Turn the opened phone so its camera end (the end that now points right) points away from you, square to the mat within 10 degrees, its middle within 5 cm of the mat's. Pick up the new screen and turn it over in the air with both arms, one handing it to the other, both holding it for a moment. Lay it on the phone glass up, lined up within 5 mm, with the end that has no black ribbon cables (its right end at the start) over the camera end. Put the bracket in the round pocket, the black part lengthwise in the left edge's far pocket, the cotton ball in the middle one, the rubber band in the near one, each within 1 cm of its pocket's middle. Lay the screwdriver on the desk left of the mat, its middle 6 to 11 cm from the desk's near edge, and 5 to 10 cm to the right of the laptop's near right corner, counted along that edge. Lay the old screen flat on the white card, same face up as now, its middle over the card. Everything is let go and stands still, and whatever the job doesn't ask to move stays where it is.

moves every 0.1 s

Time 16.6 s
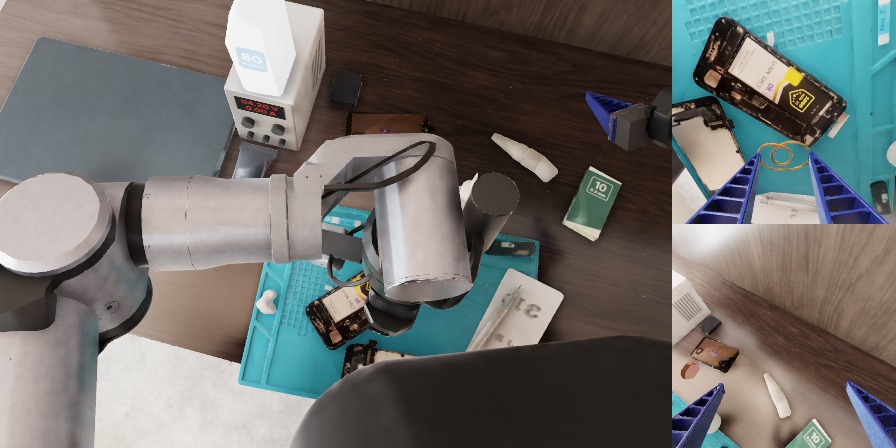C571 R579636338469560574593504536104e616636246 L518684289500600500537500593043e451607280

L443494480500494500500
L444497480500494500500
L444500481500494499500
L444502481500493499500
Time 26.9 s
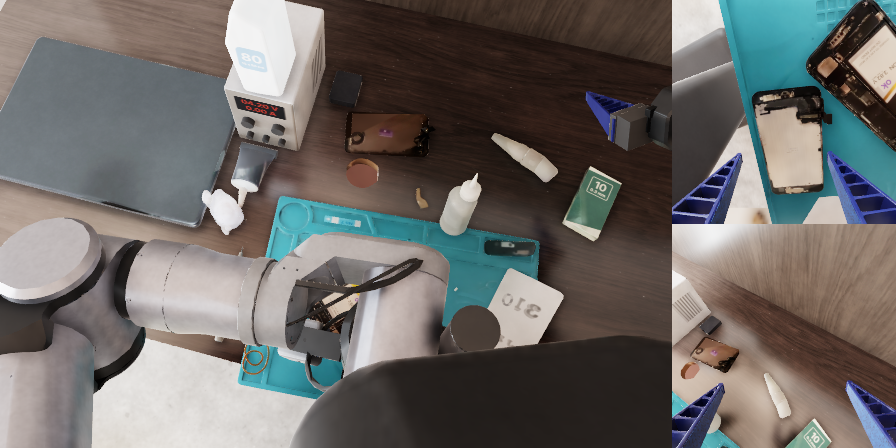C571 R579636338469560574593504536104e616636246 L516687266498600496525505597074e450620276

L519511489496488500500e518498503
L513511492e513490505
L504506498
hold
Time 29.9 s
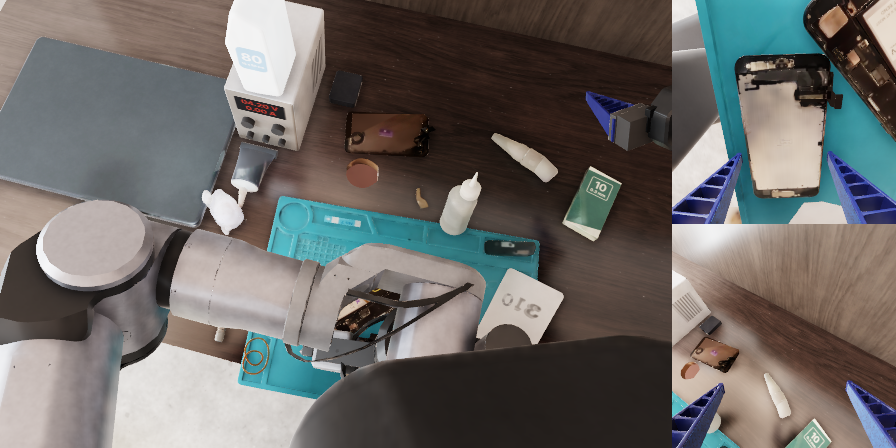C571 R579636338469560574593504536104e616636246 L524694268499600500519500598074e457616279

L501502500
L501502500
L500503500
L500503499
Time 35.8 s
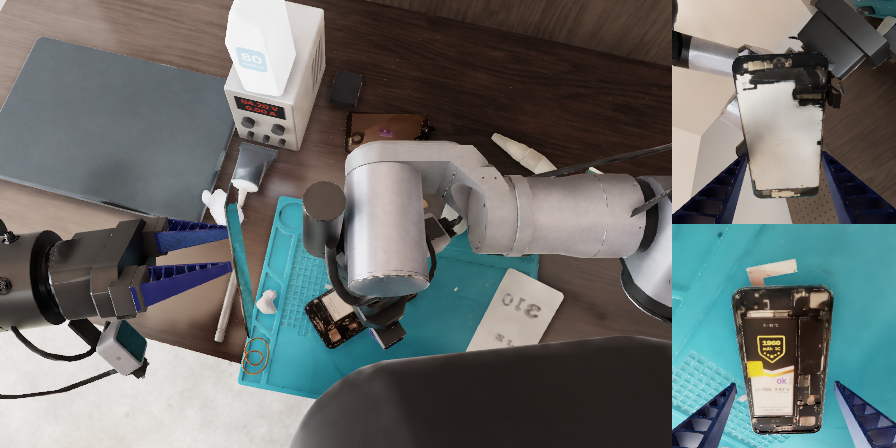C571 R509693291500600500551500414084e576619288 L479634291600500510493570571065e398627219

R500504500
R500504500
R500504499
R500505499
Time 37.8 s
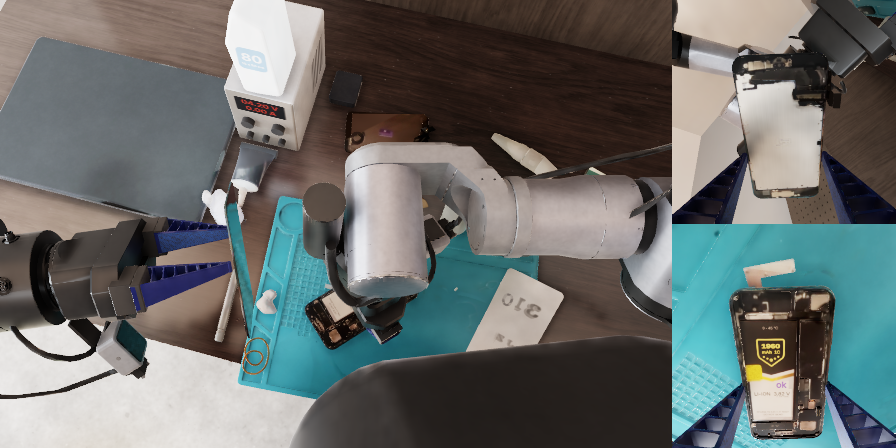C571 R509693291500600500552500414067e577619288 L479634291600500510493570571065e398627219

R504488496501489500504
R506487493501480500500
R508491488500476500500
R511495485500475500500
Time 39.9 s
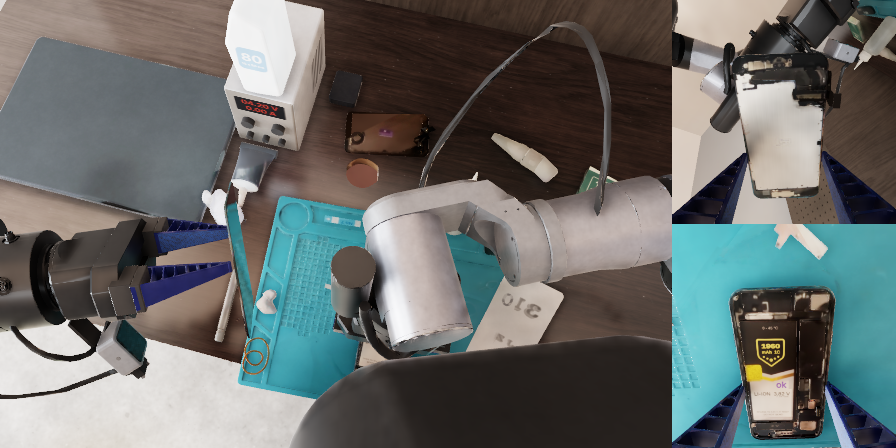C571 R518694279500600500598500479067e582615288 L479634291600500510493570571065e398627219

R500500500500500500516
R500499500500500500516
R500491502500500500510
R500483503
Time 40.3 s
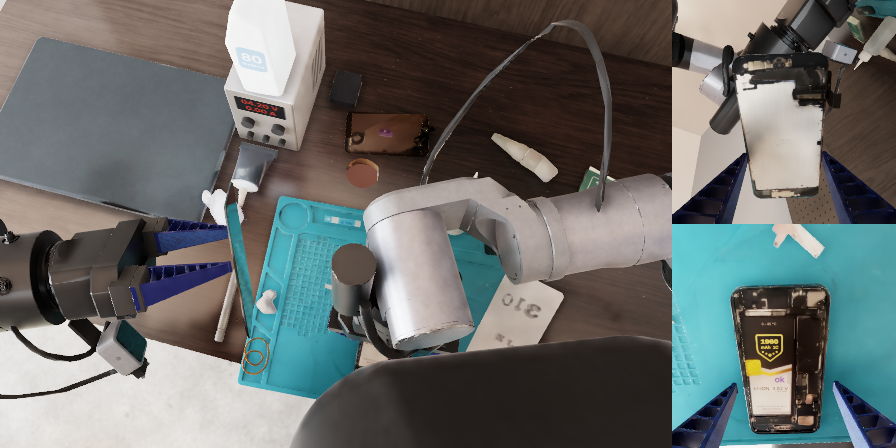C571 R518692279500600500598500479082e584614288 L479634291600500510493570571065e398627219

R496473506505495510500
R495467507510489519500
R491464509512486523500
R487464511512485525500
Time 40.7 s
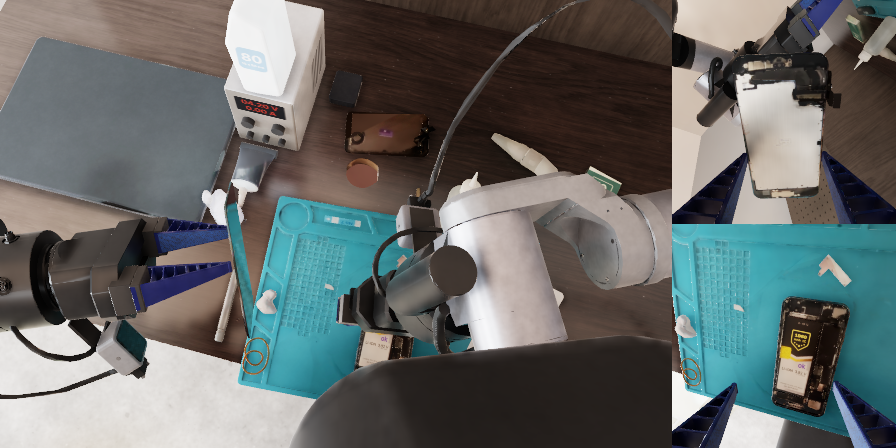C571 R515679283472595511596529497082e599608284 L479634291600500510493570571065e398627219

R484464518512485525500
R482465524512486525500
R484466520512487526500e538497467
R488468512512487525500e535498465
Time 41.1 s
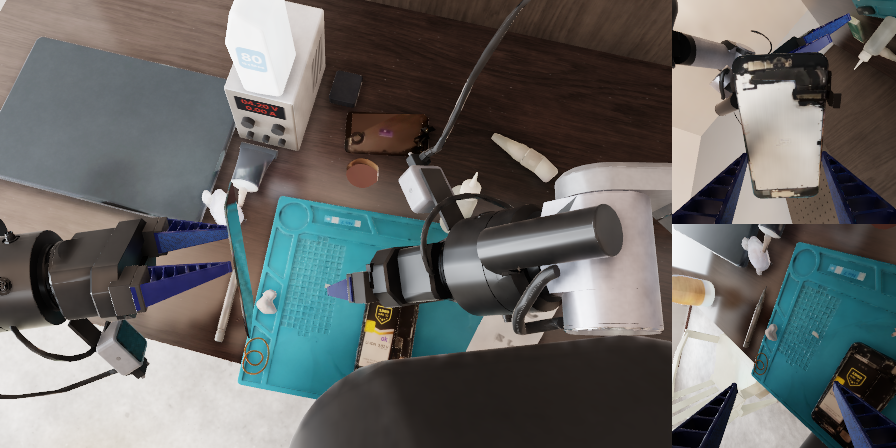C571 R507664291435574516575560526082e616604272 L479634291600500510493570571065e398627219

R488469500512487525500
R487469493512487525500
R484471492511486525500
R481472498511487524500
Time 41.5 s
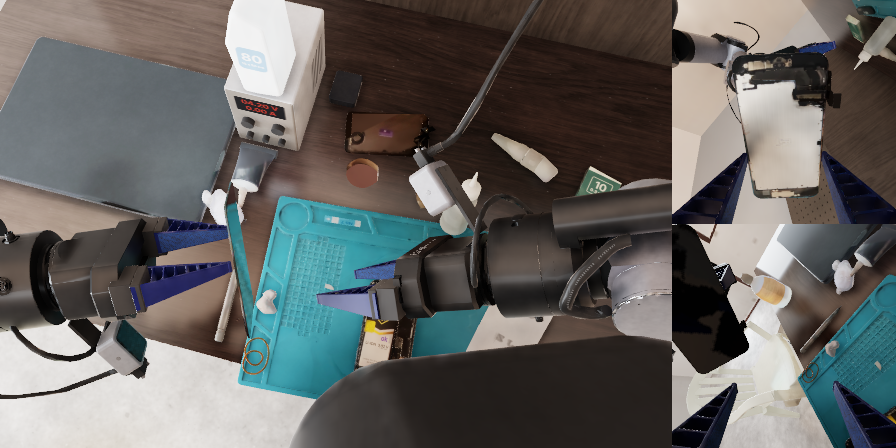C571 R501652287411546509544575550082e624605262 L479634291600500510493570571065e398627219

R475470503513486528500e489563482
R470465507514484532500e474585480
R469467507514484533500e461587483
R470468508513486532500e452578488
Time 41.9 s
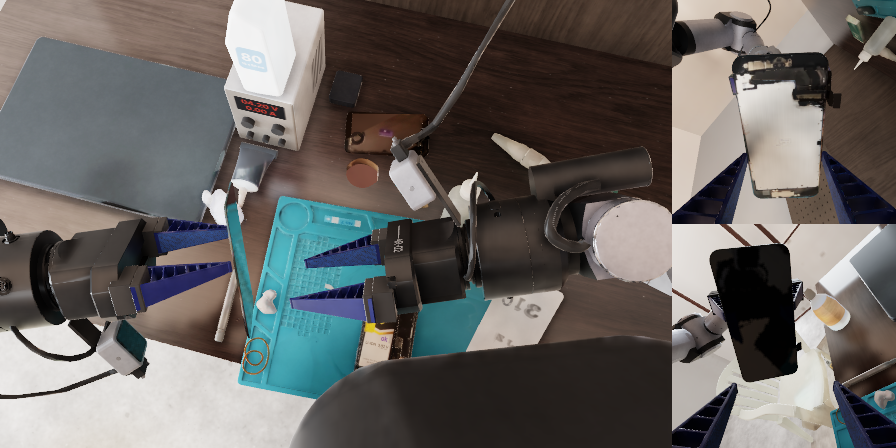C571 R490642287401513493505573568082e617626258 L479634291600500510493570571065e398627219

R476478507508492522500e462548495
R485491506501499508500
R493496501
R497498500
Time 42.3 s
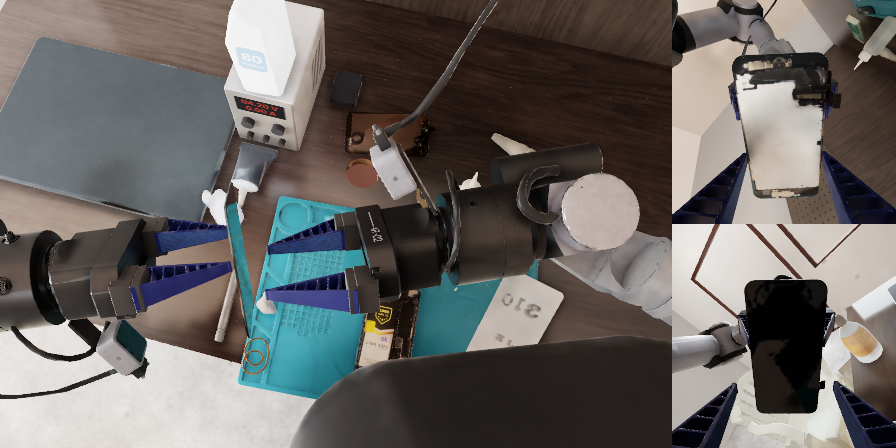C571 R485638288401500490493570571082e608637258 L479634291600500510493570571065e398627219

hold
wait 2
R498500500
R496500500
R492499500499500499500
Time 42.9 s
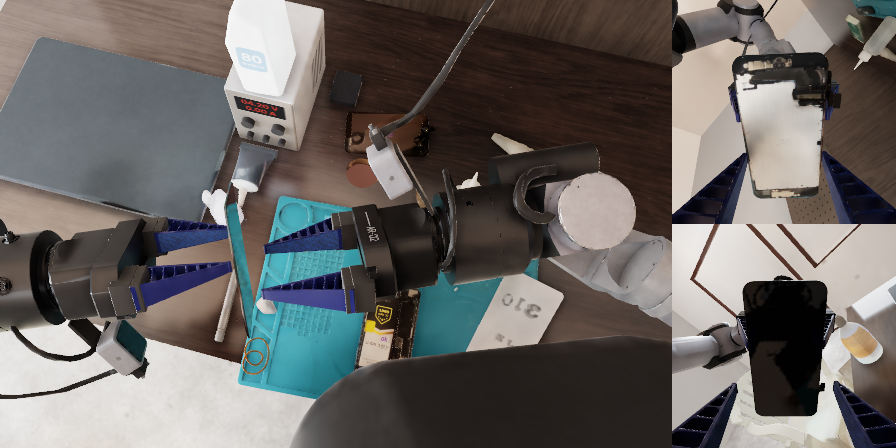C571 R484638288401500490493571570082e607637258 L479634291600500510493570571065e398627219

R488499501
R487498499
R489500499
R492500499
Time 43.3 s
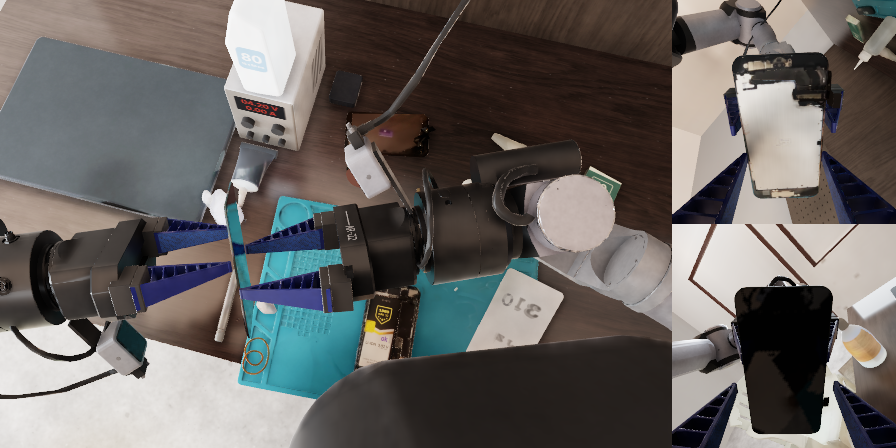C571 R479638288401501490493571570082e604637261 L479634291600500510493570571065e398627219

R495500500
R498500500
hold
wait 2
R500500500499500500495
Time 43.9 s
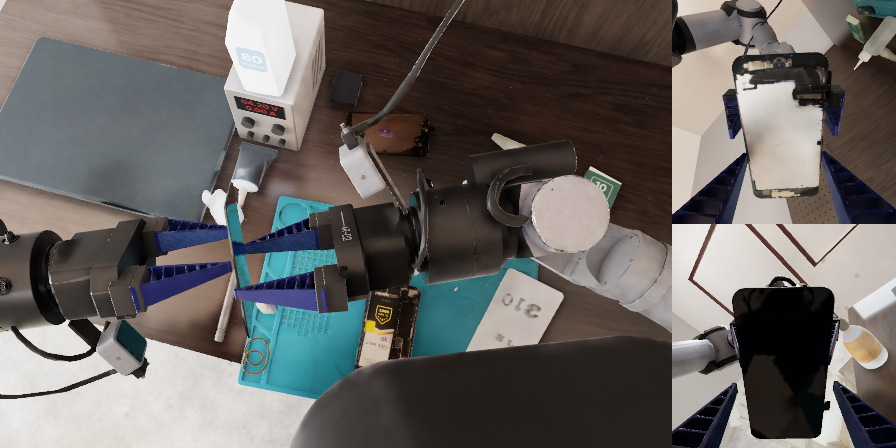C571 R478638288401501490493571570081e604637262 L479634291600500510493570571065e398627219

R500500500499500500495
R499500500500500500493
R499500500500500500493
R500500500500500500493
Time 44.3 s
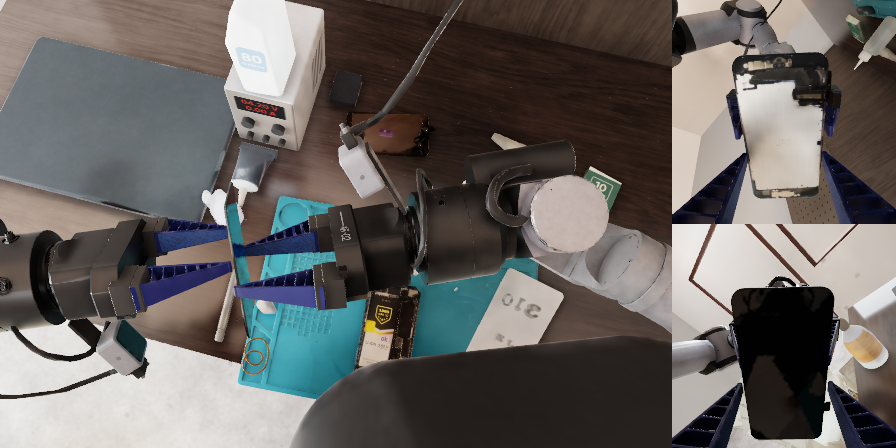C571 R478638288401501490493571570072e604637262 L479634291600500510493570571065e398627219

R500500500500500500493
R500500500500500500493
R500500500500500500493
R500500500500500500493
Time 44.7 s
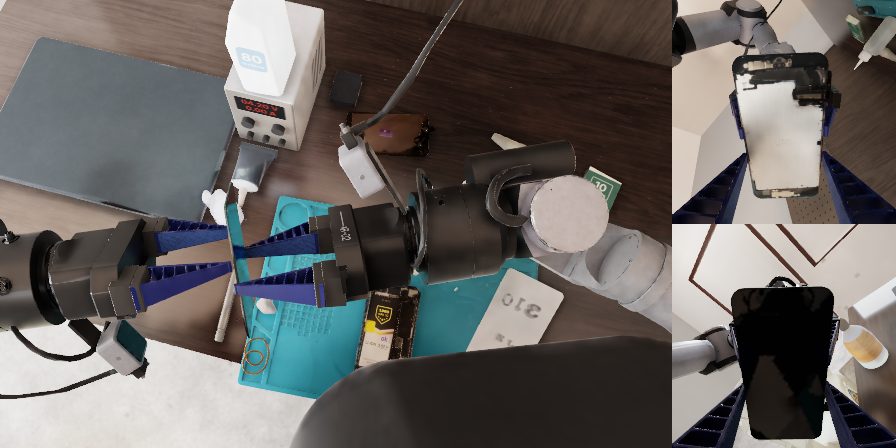C571 R478638288401501490493571570066e604637262 L479634291600500510493570571065e398627219

R500500500500500500495
R500500500500500500495
R500500500500500500506
hold
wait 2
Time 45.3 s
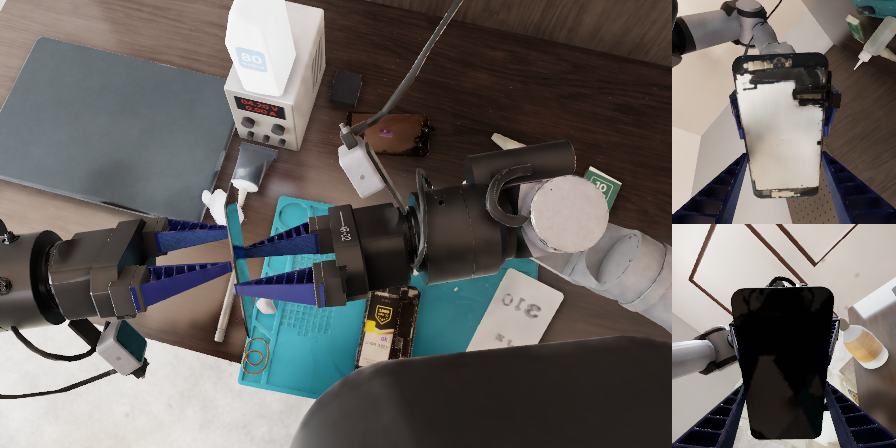C571 R478638288401501490493571570066e604637262 L479634291600500510493570571065e398627219

L500500500500500500517
L500500500500500500517
L500500500500500500511
hold
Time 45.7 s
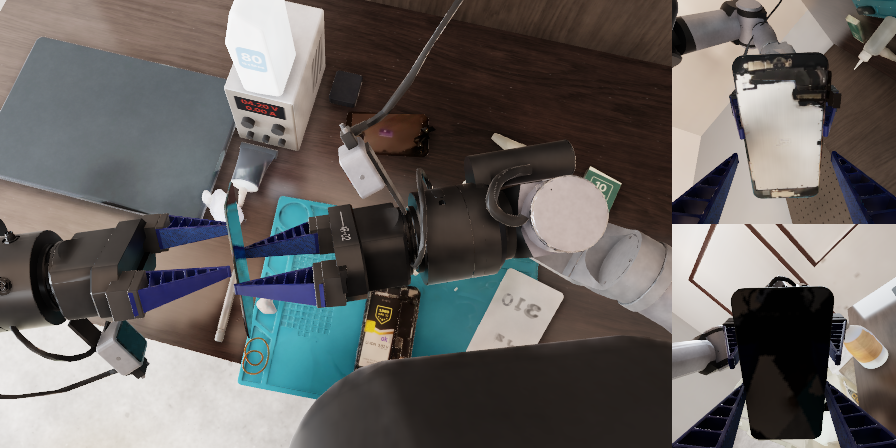C571 R478638288401501490493571570066e604637261 L479634291600500510493570571081e398626219

hold
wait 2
R508502500 L495500500
R516504501 L489500499
R524511501496505491500 L476501499
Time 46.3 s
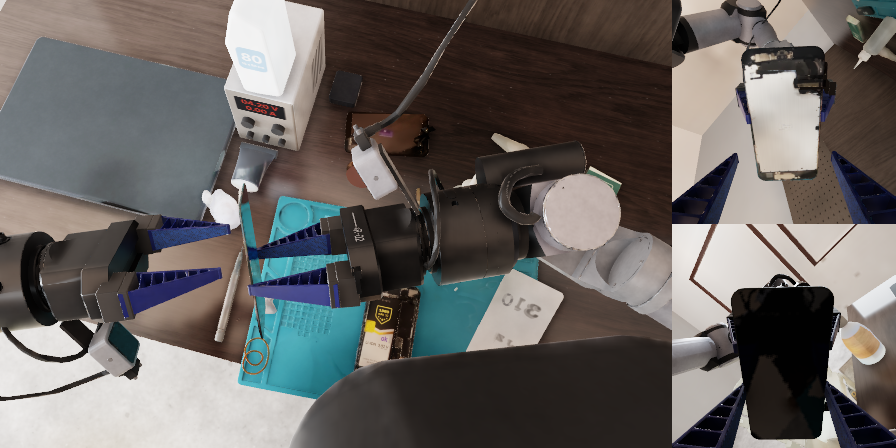C571 R483639289400503491496573569066e607634260 L476634290600499509494570571081e398626219

R528516500491511483500 L465501498
R527518493491512479500 L459501498
R525520489490512477500 L457501498
R523521492489511476500 L461501499
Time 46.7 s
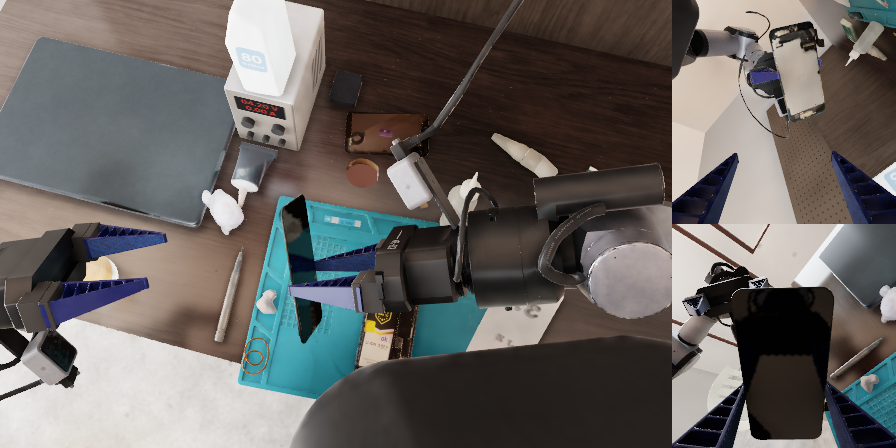C571 R493648288406533506531578555066e620613263 L459635289600499509494570571081e396623218

R524524497488513474500 L466500499
R525527505487516471500e495477516 L476499500
R527531512486518468500 L485499501
R526531512487521467500e476498528 L493499501
